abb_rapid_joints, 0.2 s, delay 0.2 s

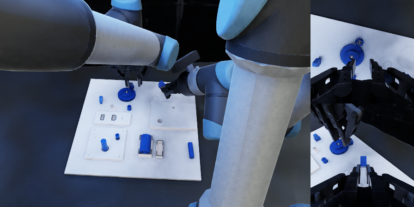R joints -191 -68 141 -198 -58 -38, 519 -84 79, 58 43 -69, 59 -80 0, 11. L joints -214 -64 102 -128 -92 -38, 563 23 74, -1 -3 -100, 7 -100 3, 28. Camera -101 42 717, 65 -9 -75, -12 -99 2
T_ROB_R: MoveAbsJ [-191.4,-67.7,141.0,-198.4,-57.8,-37.6], vmax, fine, tool0;
T_ROB_R: g_MoveTo 11.1;
T_ROB_L: MoveAbsJ [-213.9,-64.5,102.3,-128.0,-91.9,-38.1], vmax, fine, tool0;
T_ROB_L: g_MoveTo 28.4;

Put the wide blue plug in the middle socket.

T_ROB_R: g_MoveTo 0.1;
T_ROB_L: MoveAbsJ [-217.6,-64.3,96.2,-121.4,-94.6,-64.5], vmax, fine, tool0;
T_ROB_L: g_MoveTo 28.7;
